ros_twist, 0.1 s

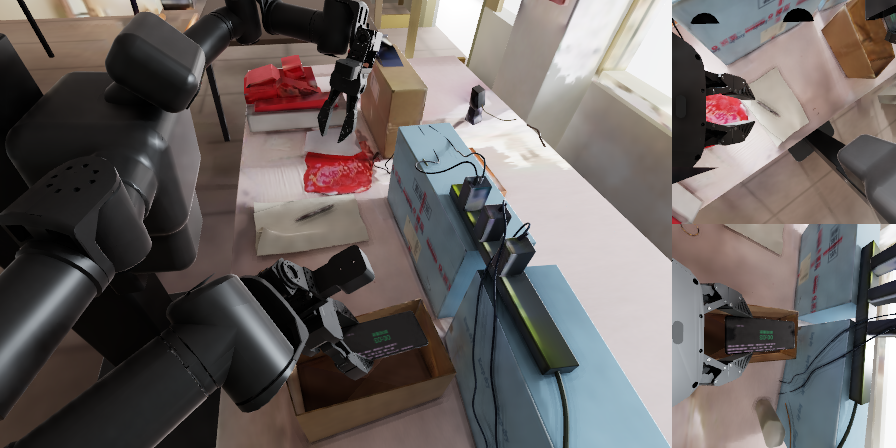R 330 -329 193, 52 6 -85, 11 -99 0, 71. L 380 233 262, -32 -18 -93, -80 57 16, 43. Camera 242 -593 788, 12 68 -72, 98 -17 0

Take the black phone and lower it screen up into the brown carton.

right_twist: {linear: {x: -0.009, y: 0.011, z: -0.016}, angular: {x: 0.02, y: 0.04, z: 0.03}}
right_gripper: {position: 0.029}
left_twist: {linear: {x: 0.000, y: 0.000, z: 0.000}, angular: {x: 0.00, y: 0.00, z: 0.00}}
left_gripper: {position: 0.044}
